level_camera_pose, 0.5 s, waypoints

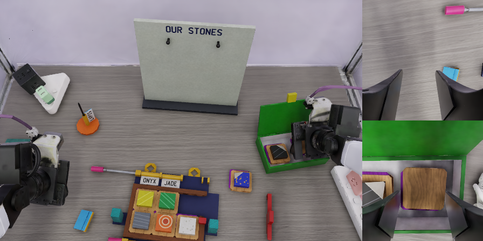R 356 832 446, -10 78 62, 99 0 17, 65. L -304 770 296, 7 83 56, 99 1 -15, 48. Camera 861, 0 84 54, 100 -1 0
R589708362490578562599500517065 L424693324507583556599501485048

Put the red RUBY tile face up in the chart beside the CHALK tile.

R589707362489577563598500518021 L424693324507583556599501485047
